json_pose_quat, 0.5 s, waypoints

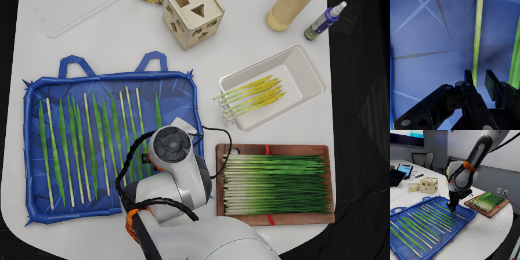R 491 167 36, 0 0 -100, -16 99 0, 23. Camera 435 198 853, 17 -15 -97, -1 -99 15
{"arm": {"position": [0.491, 0.167, 0.036], "rotation": [0.001, 0.081, -0.997, 0.001], "gripper": 0.023}}

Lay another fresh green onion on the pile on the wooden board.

{"arm": {"position": [0.491, 0.166, 0.019], "rotation": [0.000, 0.081, -0.997, 0.001], "gripper": 0.022}}
